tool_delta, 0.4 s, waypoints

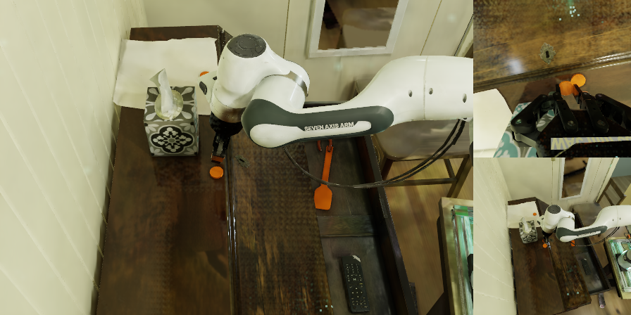R -44 944 744, -18 98 5, -16 2 -99, 31. Camera 1374, 0 79 61, 100 0 0

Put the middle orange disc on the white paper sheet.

R499486494497501499469
